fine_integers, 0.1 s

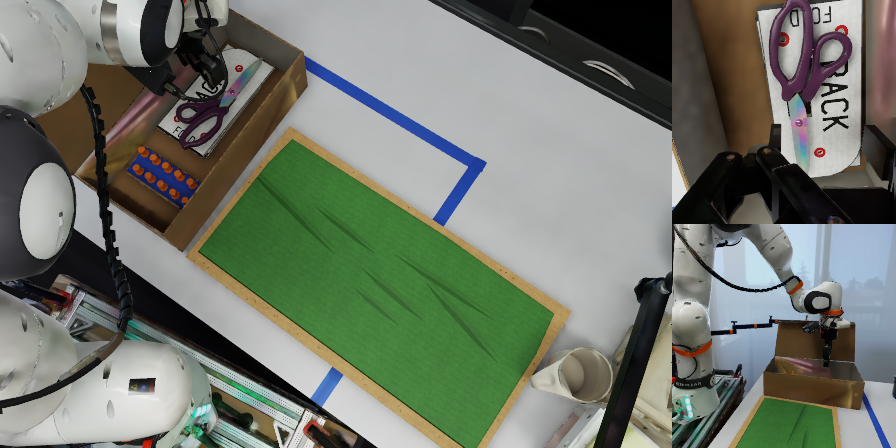R 494 192 142, 1 1 -100, 27 96 1, 63. Camera 142 -297 1051, 22 17 -96, 45 -89 -5
49423,19165,14203,4286,31011,171,6273

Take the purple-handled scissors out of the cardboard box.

49970,18524,7716,4486,31108,-20,6243
